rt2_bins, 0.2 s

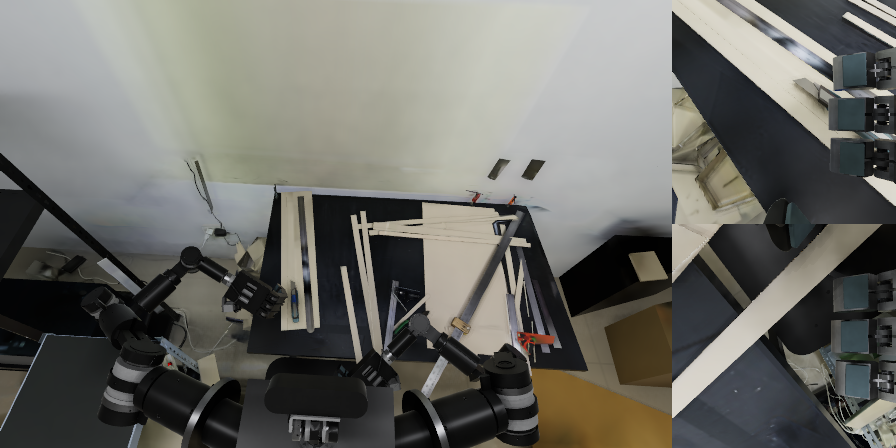R 131 -125 6, 45 14 -88, 20 -98 -5, 42, tips -111 -63 133, -109 -112 133, -85 -131 133, -62 -150 125. L 359 258 86, 49 7 -87, 16 -99 2, 43, tips -110 65 132, -108 113 133, -85 132 132, -62 152 125. Camera -87 -24 1340, 54 1 -84, 5 -100 2

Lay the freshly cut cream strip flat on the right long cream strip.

0 135 129 129 128 128 128 161 128 128 128 128 128 128 128 128 128 128 128 128 128 128 128 128 128 128 161 128 128 128 128 128 128 128 128 128 128 128 128
